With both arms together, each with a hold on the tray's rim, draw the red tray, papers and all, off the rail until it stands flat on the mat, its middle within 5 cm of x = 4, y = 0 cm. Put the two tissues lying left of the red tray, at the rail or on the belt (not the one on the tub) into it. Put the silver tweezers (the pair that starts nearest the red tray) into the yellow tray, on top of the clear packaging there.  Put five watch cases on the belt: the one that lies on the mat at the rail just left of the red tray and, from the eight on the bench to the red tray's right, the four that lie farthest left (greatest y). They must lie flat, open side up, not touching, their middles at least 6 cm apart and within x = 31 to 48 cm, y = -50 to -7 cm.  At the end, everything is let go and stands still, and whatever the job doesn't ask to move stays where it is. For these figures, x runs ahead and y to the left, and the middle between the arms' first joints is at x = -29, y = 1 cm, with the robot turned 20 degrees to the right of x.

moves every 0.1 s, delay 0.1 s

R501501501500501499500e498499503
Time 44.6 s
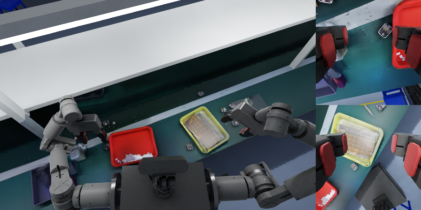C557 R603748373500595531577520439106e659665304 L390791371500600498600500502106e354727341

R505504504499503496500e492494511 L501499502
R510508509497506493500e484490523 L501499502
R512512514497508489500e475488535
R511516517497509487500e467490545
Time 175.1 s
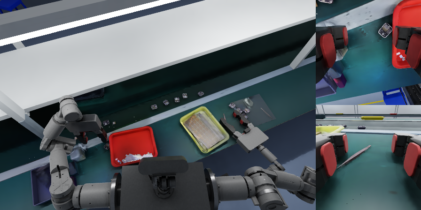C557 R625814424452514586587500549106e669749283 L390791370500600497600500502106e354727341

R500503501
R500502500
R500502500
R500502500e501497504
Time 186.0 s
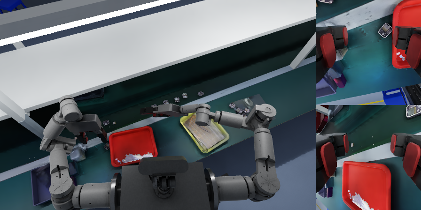C557 R476788417431566529572567519106e617714360 L390791370500600497600500502106e354727341

R502507475497500484500e465461503
R505505481498500487500e472470500
R508503488500500491500e481477498
R505502493500501495500e490487498
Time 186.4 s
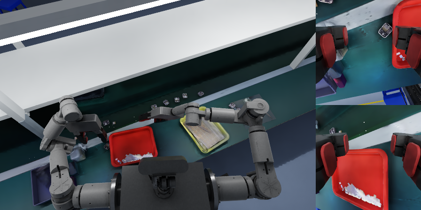C557 R477791407446580526584552517106e604699361 L390791370500600497600500502106e354727341

R502501498e495496499
hold
hold
hold
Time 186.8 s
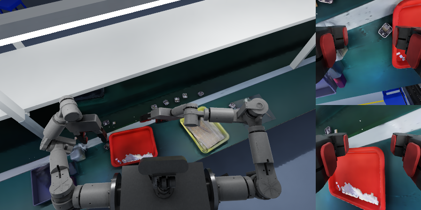C557 R478792407449582526586549516106e601696361 L390791370500600497600500502106e354727341

hold
R499506490499499497500e492498500
R500522467496498490500e474494499
R505537443493497483500e455491496
R512541431493496478500e445489492
R520534438496497479500e448490489
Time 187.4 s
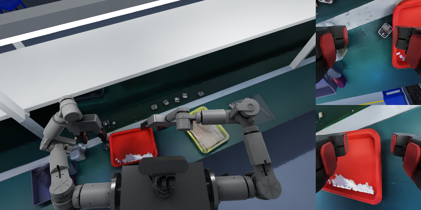C557 R481802391464591520593533516106e590693359 L390791370500600497600500502106e354727341

R517520459498498486500e466494491
R506507485499499494500e486498496
R501501498
hold
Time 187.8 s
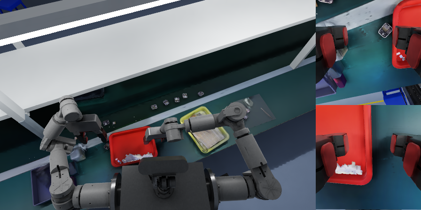C557 R486810376480596517597517518106e577691356 L390791370500600497600500502106e354727341

hold
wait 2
R500502500500500500495
R499504500500500500495
R498505499500500500494
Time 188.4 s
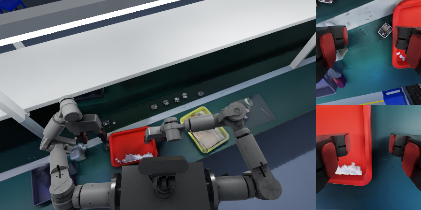C557 R487810377480596517597517518094e577691356 L390791370500600497600500502106e354727341

R499504500500500500494
R499504499500500500494e502510503
R499503500500500500494e502512504
R500503500500500500494
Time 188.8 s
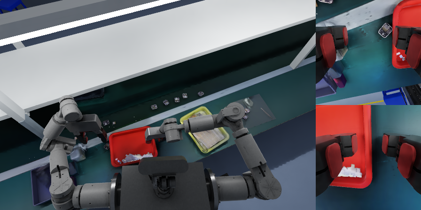C557 R486811378480596518597517518066e576693356 L390791370500600497600500502106e354727341

R500502500500500500494
R499502500500500500494
R499502500500500501494
R499502500500500501494e502509502
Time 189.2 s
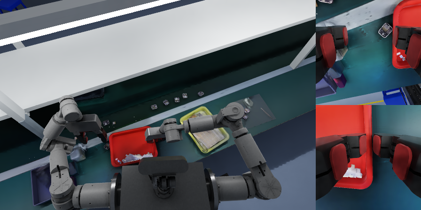C557 R486812378480596518597517518045e576695357 L390791370500600497600500502106e354727341

R499502500500500500494e500510502
R499502500500500500495
R499503499500500500494
R500502500500500500496
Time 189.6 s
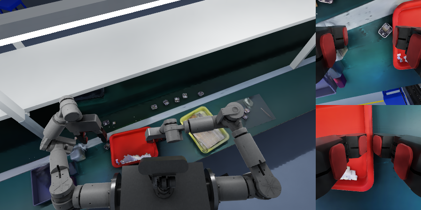C557 R486813378479596518597517518021e577698357 L390791370500600497600500502106e354727341

R499501500500500500494
R499500500500500500496e500507501
R497501499e498509501
hold
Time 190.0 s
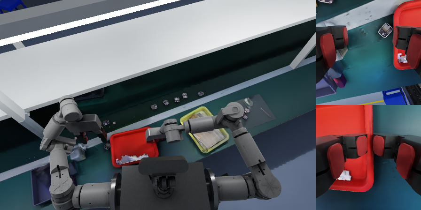C557 R486813378480596518597517518003e577699358 L390791370500600497600500502106e354727341

R500501499500500500507
hold
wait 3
L509507497498499500500e505503503
L529522488493497501500e519509510
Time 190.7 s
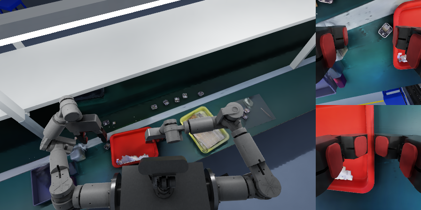C557 R486813378479596518597518518002e577700358 L390791370500600497600500502106e355728341

L548537477489495503500e533514515
L556543470488495504500e541517516
L551539469490495505500e540516513
L532525478494497504500e527510508
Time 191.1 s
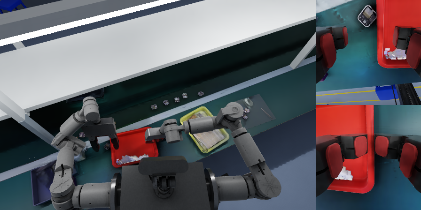C557 R486813378479596518597518518002e577700358 L410806361497598482599505509106e366732347

L514509492e512504503
L502502499
hold
hold
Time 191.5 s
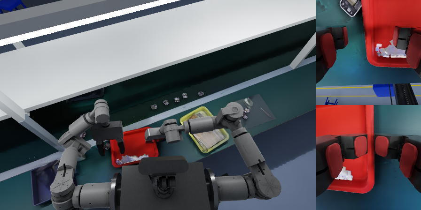C557 R486813378479596518597518518002e577700358 L416811357495597478599507510106e373735349

hold
L500505500500499500495
L500510500499499500495
L500508500499499501495
L500505500500500501495
L500502500500500500495e495495500
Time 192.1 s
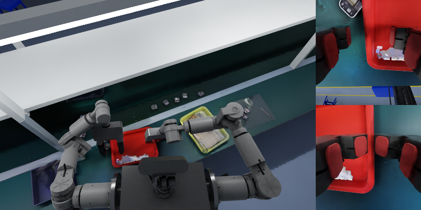C557 R486813378479596518597518518002e577700358 L415813358494597477599508512094e372736348

L501501500500499500495e495494500
Re501508501 L501501500500499500495
Re500509501 L500501500500500500495
L500501500500500500495
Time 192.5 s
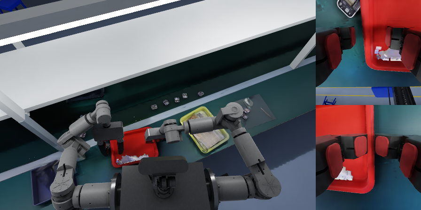C557 R485814378479596518597517518002e577701358 L416814358495597477599508512068e372735348

L499501500500500500495
L500501500500500500495
L500501500500500500495
L500502500500500500495
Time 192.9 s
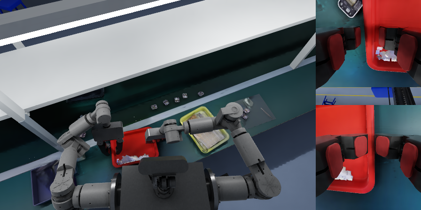C557 R486814378480596518597517518002e577702358 L416814358495597477599509513053e372735348

L500502500500500500495
Re500508501 L500502500500500500495
Re500509501 L500502500500500500495
L500501500500500500495
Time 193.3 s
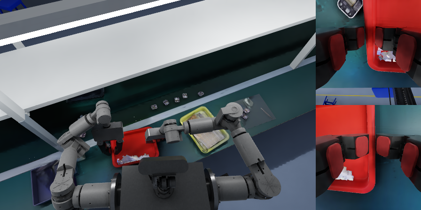C557 R486814378480596518597517518002e577703358 L416815358494597477599508512035e371736348

L500501500500500500495
L500501500500500500495
L500500500500500500495
L501500500500500500495
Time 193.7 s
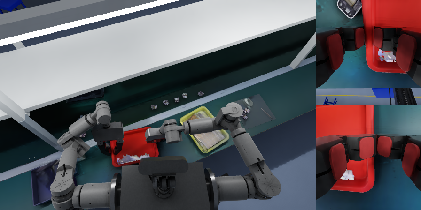C557 R486814378480596518597517518001e577704358 L415815358494597477599509512024e371736348

L500501500500500500495
R502500499500500500507 L503501499500500500496
R504500499 L504500498
R506500498 L506500498
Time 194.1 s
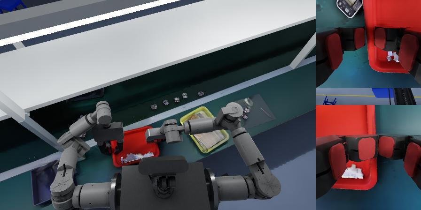C557 R486814377480596518597517518001e578704358 L416815357494597477599509512007e372736348

R508500496 L508500497500500500507
R510500496 L510500495
R511500496 L511500495
R512500496e512505503 L511500495
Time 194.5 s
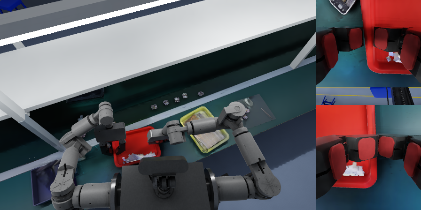C557 R490814375479596517597517518001e581704359 L420815356494597477599509513003e374736349

R512500495e512506503 L511500495
R511500497 L511500494
R511501496 L511500494
R511501495 L511501495
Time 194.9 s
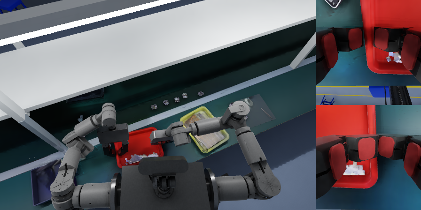C557 R494813374479596518597518518001e586705360 L424815354494597477599509513003e378737350

R512501495 L511501495
R512501496 L511500495
R511501496 L511500495
R511501496 L511501495e511507499
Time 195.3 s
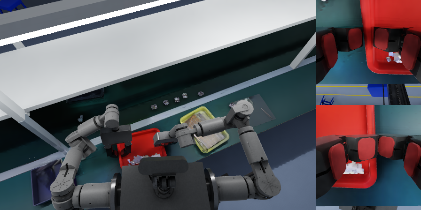C557 R499814371479596517597518518001e590705361 L429815353494597477599509513003e381737351

R511501496 L511501495e511508499
R507501498 L506500497
R506501498 L506500497
R507501497 L507501496
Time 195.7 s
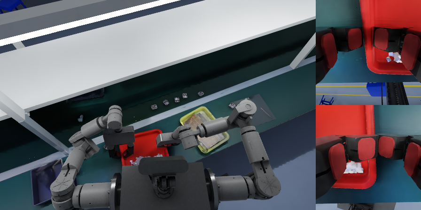C557 R503815370480596517597517518001e593705362 L433816351494597477599509513003e385739351

R507501498 L507500497
R506500498 L506500498
R506500498 L506500497
R506501498 L506501497
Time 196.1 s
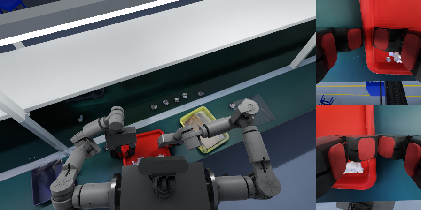C557 R506815369479596517597517518001e596705362 L436816350494597477599509513003e387739351

R505501498 L505501498
R505501498 L505500498
R504500498 L504500498
R504500499 L504500498e505506498
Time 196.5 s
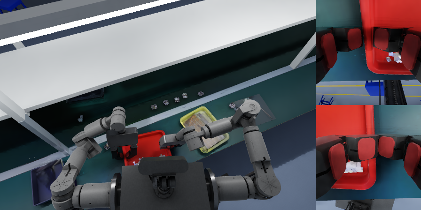C557 R508816368480596517597517518001e598705362 L438816349494597477599509513003e389740351

R503500499 L504500498e505506498
R503500499 L503500498
R503500499 L502500499
R502500500e502493499 L502501499
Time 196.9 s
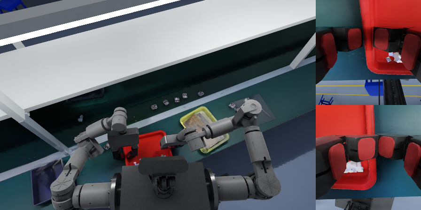C557 R509816367480596517597517518001e599705362 L439816348494597477599509513003e391741351

R502500500e502493499 L502500499
R502500499 L502500499
R502500499 L502500499
R502500500 L502500499
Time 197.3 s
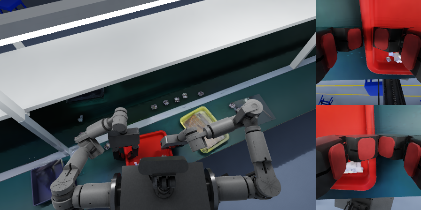C557 R510816367479596517597517518001e600703362 L440816348494597477599509513003e392741351

R502500499 L502500499
R502500499 L502500499
R502500499 L502500499
R502500500 L503500499
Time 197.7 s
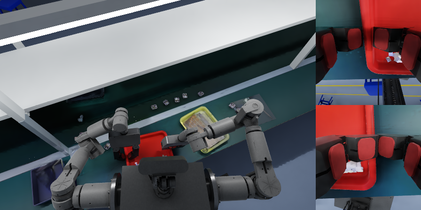C557 R511816367479596517597517518001e601703362 L441816347494597477599509513003e393741351

R502500500e502492499 L502500499
R502500499e502491499 L502500499
R502499499
hold
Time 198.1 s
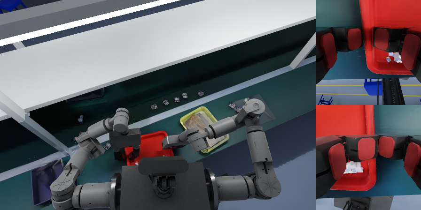C557 R512816366479596517597517518001e602701362 L442816347494597477599509513003e393741351

hold
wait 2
R500492500500500500540
R500484500500500500540
R500500500500500500540
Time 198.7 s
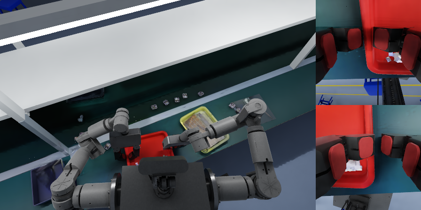C557 R513814366480596518597517519004e602699361 L442816347494597477599509513003e394741351

R500500500500500500540
R501495501501500500540
R503491499500500500540
R504490498500500500540
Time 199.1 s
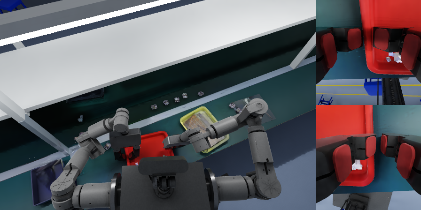C557 R514812366480596518597516519024e603698361 L442816347494597477599509513003e394741351

R504490497500500500540
R500488495499501501540
R500493497499500501540
R501498499500500500518
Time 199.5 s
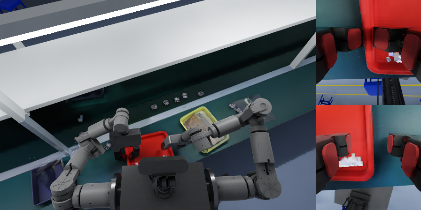C557 R515809365479596517597517519096e604696361 L442816347494597477599509513003e394741351

R501499500500500500505
hold
hold
hold
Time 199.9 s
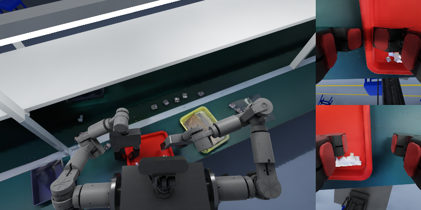C557 R516809365480596517597517519106e605696361 L442816347494597477599509513003e394741351

hold
R499503501500500500495
R498506501500500500495
R498507501500499500494
R498504501500499500495
